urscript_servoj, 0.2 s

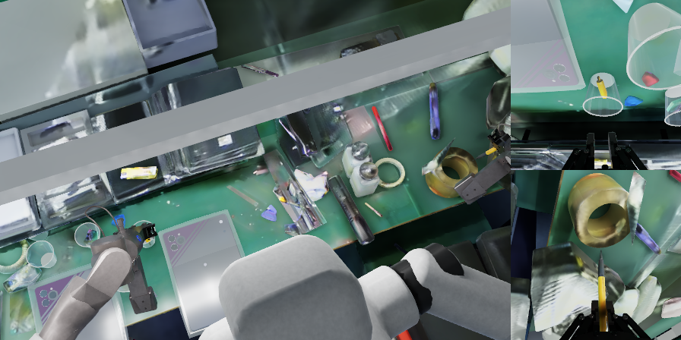R joints -74 42 81 -117 -36 -30 67, 182 -643 188, 33 -37 -87, 94 22 26, 8. L joints -42 52 59 -119 66 -42 -62, 417 134 99, 47 -19 -86, 26 96 -7, 17. Camera -58 94 1329, 36 -19 -92, -47 -88 0
servoj([-1.2881, 0.7287, 1.4164, -2.0354, -0.6246, -0.5228, 1.1728]) # right
rq_move(224) # right
servoj([-0.7291, 0.9162, 1.0230, -2.0759, 1.1549, -0.7288, -1.0819]) # left
rq_move(194) # left

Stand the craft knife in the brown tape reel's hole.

servoj([-1.2846, 0.7273, 1.4063, -2.0361, -0.6306, -0.5193, 1.1690]) # right
rq_move(255) # right
rq_move(195) # left
